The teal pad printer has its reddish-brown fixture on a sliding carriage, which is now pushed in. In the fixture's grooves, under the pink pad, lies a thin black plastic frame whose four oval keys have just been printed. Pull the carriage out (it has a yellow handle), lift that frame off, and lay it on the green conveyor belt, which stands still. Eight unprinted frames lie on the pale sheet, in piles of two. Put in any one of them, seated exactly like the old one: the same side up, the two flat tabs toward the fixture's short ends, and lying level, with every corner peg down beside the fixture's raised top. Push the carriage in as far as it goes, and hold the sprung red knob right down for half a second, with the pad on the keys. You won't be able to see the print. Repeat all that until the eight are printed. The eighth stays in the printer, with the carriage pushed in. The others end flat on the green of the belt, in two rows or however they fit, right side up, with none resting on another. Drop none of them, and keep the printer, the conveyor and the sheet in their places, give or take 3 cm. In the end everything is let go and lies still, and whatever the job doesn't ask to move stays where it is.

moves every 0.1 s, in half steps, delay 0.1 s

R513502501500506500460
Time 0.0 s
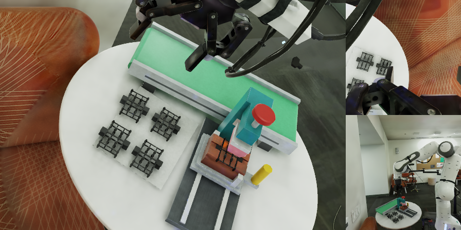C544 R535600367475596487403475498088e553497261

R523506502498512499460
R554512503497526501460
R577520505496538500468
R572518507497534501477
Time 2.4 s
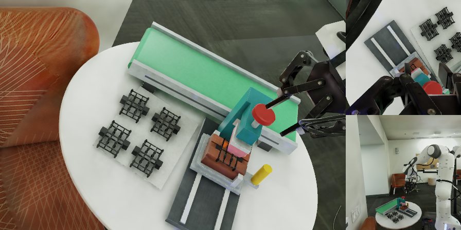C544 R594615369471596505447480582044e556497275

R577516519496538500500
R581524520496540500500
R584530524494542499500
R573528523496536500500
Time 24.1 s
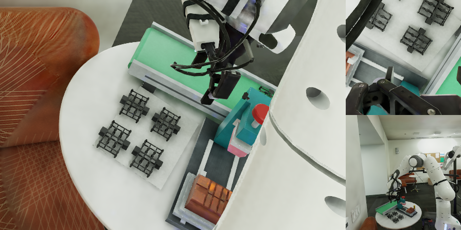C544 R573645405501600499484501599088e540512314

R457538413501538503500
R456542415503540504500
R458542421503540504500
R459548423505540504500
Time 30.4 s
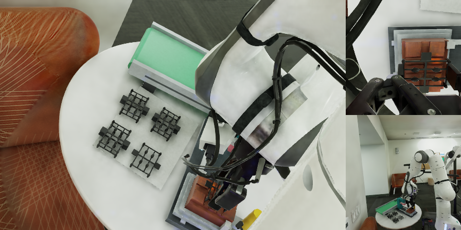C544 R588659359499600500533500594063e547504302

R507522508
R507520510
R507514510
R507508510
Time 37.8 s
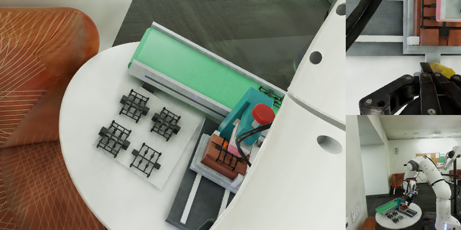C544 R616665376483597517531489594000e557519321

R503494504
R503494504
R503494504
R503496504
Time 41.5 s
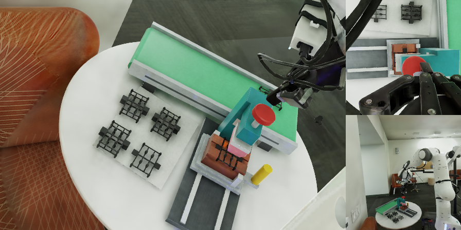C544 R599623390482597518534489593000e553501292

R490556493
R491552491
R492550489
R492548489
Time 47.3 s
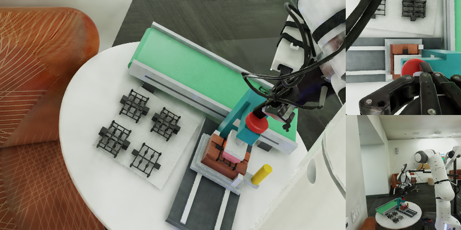C544 R599633391483597518532488594000e551504300

R512402488
R542420491499502506500
R566438496497504505500
R567454498
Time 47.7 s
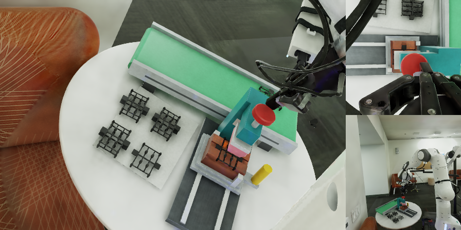C544 R601625390483597518532488594000e553502295

R578470503
R586482509
R582488514
R576512516
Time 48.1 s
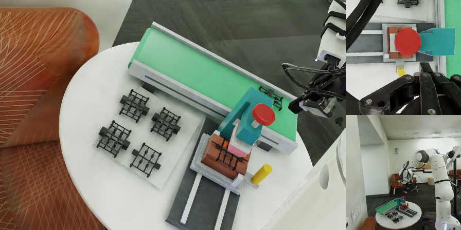C544 R612623389483597517533489594000e554503298

R565534517
R543556518
R525570518
R513574519
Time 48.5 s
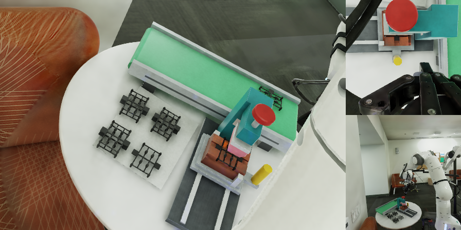C544 R620631389482597517533490594000e555508308

R512544521
R514542522
R513544524
R513554524507500499500
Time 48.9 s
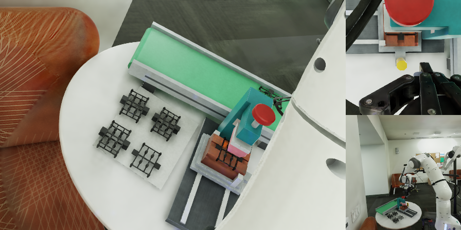C544 R620645388481597514533492594000e556514316

R514538522
R516544523
R516548527
R514538531
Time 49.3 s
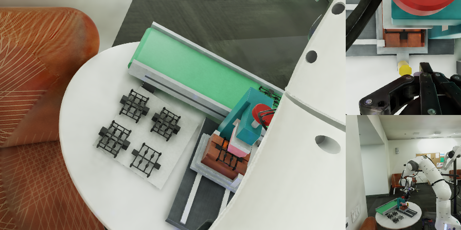C544 R619656388481597515533492594000e557519322

R512532526
R512522521
R509504513
R505488504
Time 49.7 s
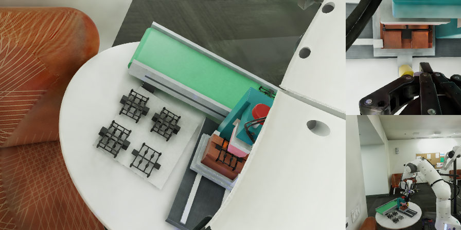C544 R619665387481597515533492594000e559524326

R499478488
R491476472
R479474446
R469474424
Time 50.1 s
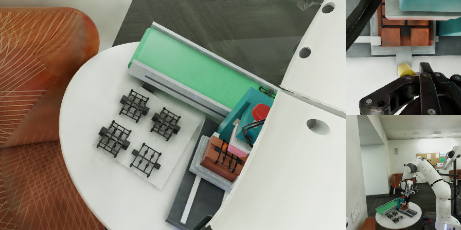C544 R619667385482597516533491594000e559524326

R467474425
R462474420
R460474415
R462474425
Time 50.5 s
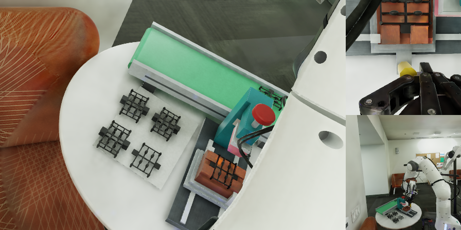C544 R616667374482597516533491594000e559519321

R460474420
R459474417
R462474429
R466474444
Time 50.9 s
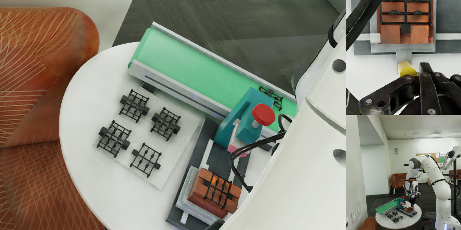C544 R612667363482597515533491594000e559515316

R477474469
R482474487
R484478488
R485478491
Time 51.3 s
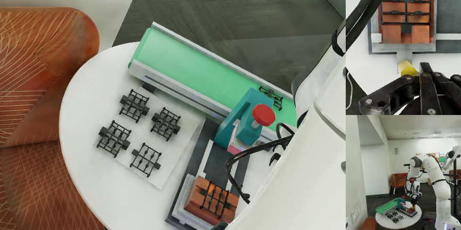C544 R611666359483597516533490594000e558512313

R483466494500498500500
R480454500499498497500
R473432510494500493500
R470412521491502491500
R454416523491504491540
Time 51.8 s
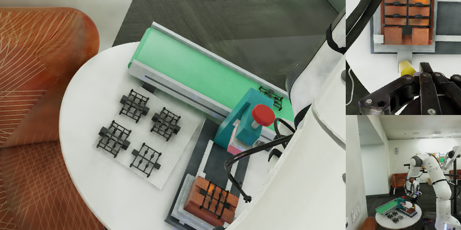C544 R609663358485598513531492595000e556510311

R442428524493504490540
R435448516496506489540
R432466508496506489540
R434478504496506489540
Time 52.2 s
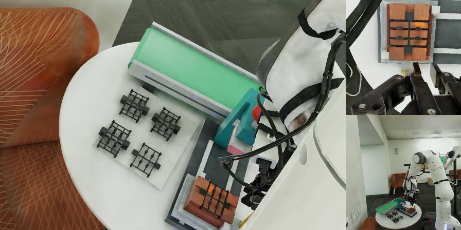C544 R601656360491599506530497595025e551505304

R435486503495504491540
R448496507497504492540
R460504510497504492540
R480498515501506494531
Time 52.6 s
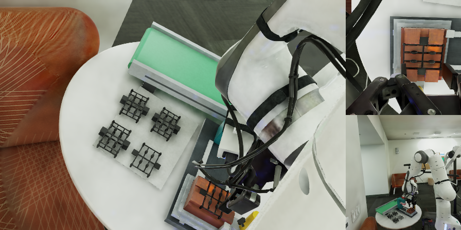C544 R591658357495600501530500595059e547504301

R494504517501504494523
R501510521499504493514
R505512522499504493505
R506514525501506494500
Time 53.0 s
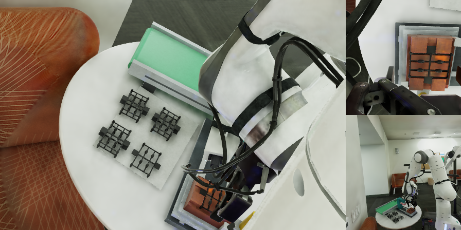C544 R588660356497600500530501595086e545504302

R510514527503506495500
R511512529502506496500
R512510530
R513508533
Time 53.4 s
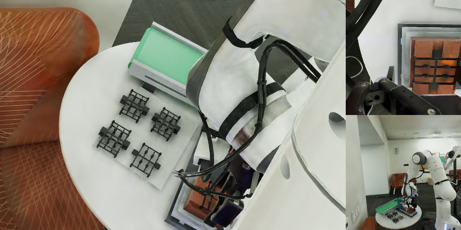C544 R588664355499600498532502595086e544506306

R513504533
R512502530
R511500527
R511500527
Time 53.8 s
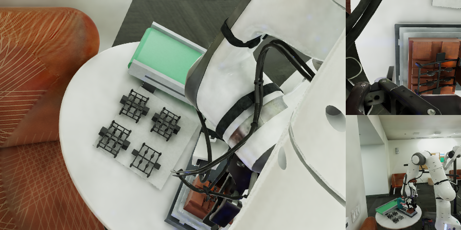C544 R588665356499600499532501595086e544507307

R510500525
R510500525
R510498522
R507496519
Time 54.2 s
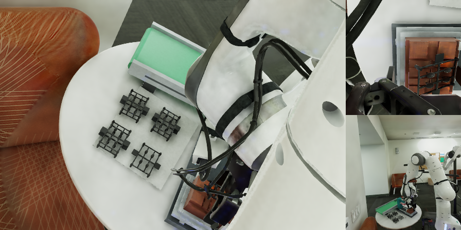C544 R589665357500600499532501595086e544508309

R503494512
R498494508
R495494502
R494496499
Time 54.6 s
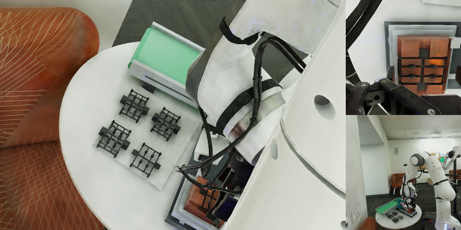C544 R590665359501600499532500595086e543509310

R492496498
R492496498
R494496499
R496496500
R496496500
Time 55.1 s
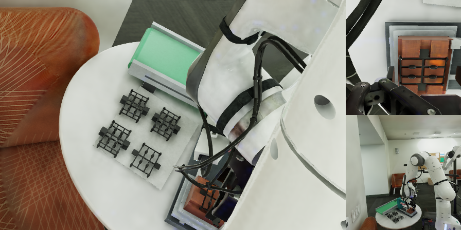C544 R590665359501600499532501595086e543509310

R497494501
R497496501
hold
hold
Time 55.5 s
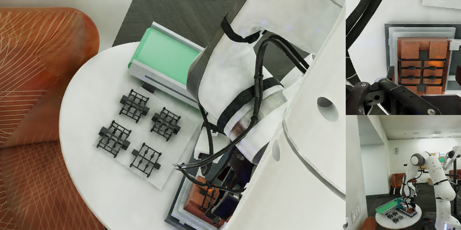C544 R589665360500600500532500595086e544508309

R500500496
R500500496
R500500496
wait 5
R502500501501500498460
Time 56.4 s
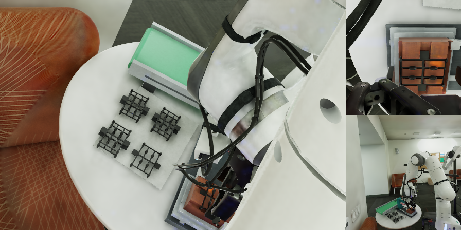C544 R589665359499600500533501594086e544508309

R502500501501500498460
R502500501501500498460
R502500501501500498460
R502500501501500498460
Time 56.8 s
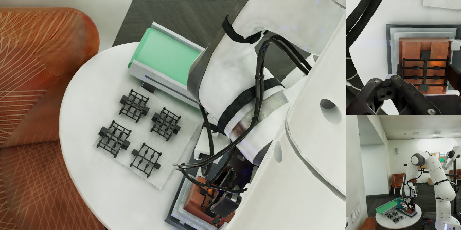C544 R589665359499600500533501594063e544508309

R503500499501500498460
R502500501501500498460
R502500501501500498460
hold
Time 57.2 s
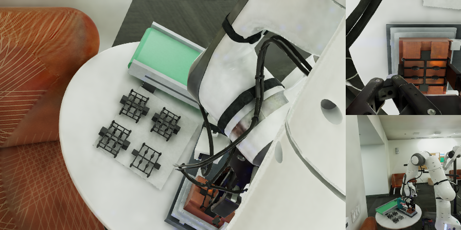C544 R589665359500600500533500594062e544508309

hold
hold
hold
R498492499
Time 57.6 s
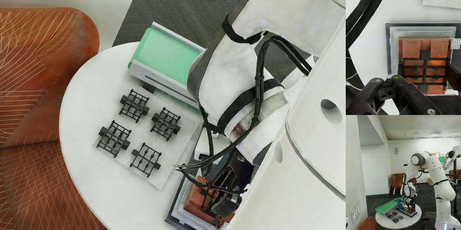C544 R589665359500600500533500594062e544508308

R498482499
R501466498500496500490
R502456496499492502490
R520440496498478504490
R538430494497466505490
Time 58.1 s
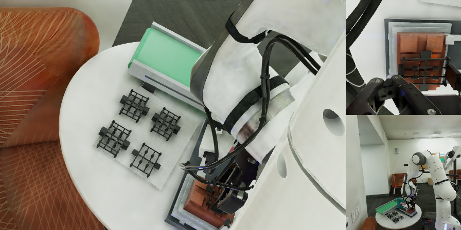C544 R591661360502600500529499596062e544506305

R559430492497460505490
R570436493499456506490
R562450496498462508490
R568458505497460505490
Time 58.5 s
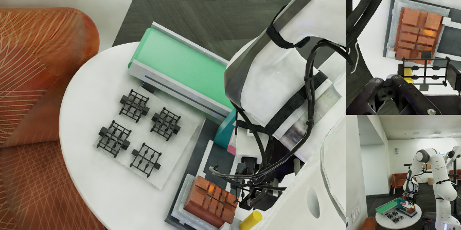C544 R599652359502600501511499599062e549502297

R580464513496456505490
R575470515495460502490
R580476527495460502490
R581482538493458501490
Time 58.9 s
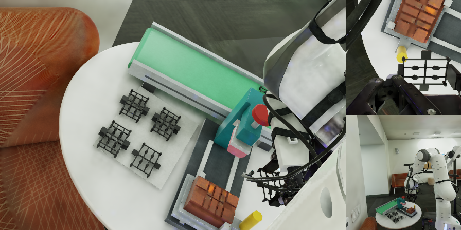C544 R609646360500600503492497600062e553502295

R571492538493462501490
R573500547491460500490
R573508556491458500490
R565512555491462500490
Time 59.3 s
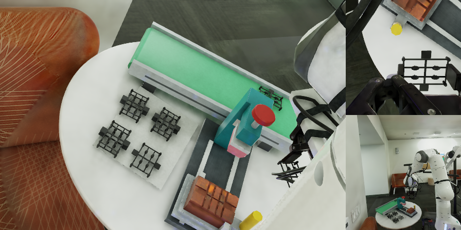C544 R619642366500600504474496596062e554503299

R565518564491460500490
R561524573491458500490
R553524567491462500490
R548530576491460500490
